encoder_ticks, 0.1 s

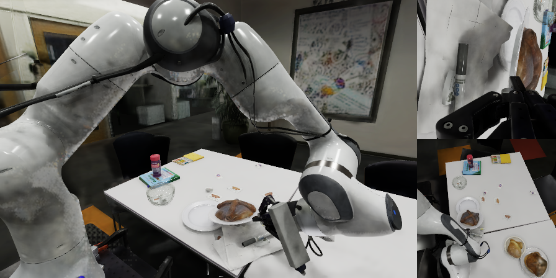R joints -37 45 -17 -102 52 91 -66, 428 -267 103, 20 82 -53, 20 50 84, 1. Camera -99 -463 534, 78 55 -29, 57 -82 -3
1624,2560,1858,890,2640,3087,1298,1

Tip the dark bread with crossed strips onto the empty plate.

1656,2556,1869,911,2583,3043,1312,0
